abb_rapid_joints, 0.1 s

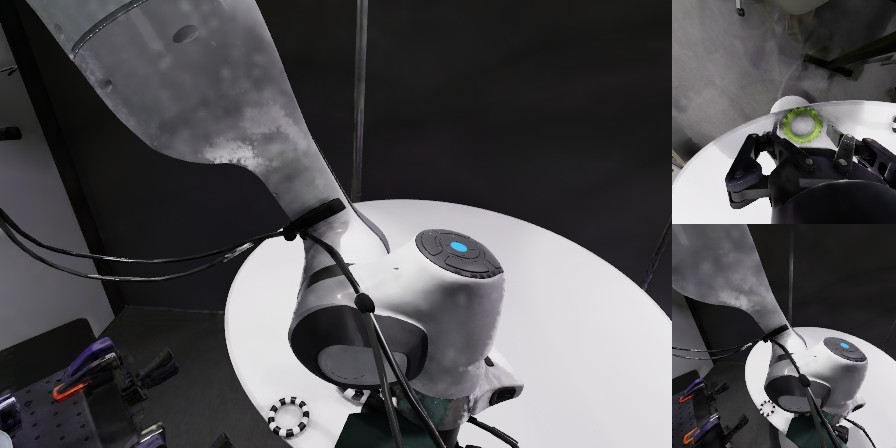R joints -38 32 -3 -121 5 153 -60, 428 -372 6, -1 1 -100, -27 96 1, 85. Camera 193 -486 503, 60 64 -48, 73 -68 0
MoveAbsJ [-37.6,32.2,-3.1,-121.4,5.3,153.5,-59.6], vmax, fine, tool0;
g_MoveTo 85.2;

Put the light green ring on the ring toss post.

MoveAbsJ [-37.0,31.7,-3.7,-122.1,4.9,153.8,-59.2], vmax, fine, tool0;
g_MoveTo 43.9;
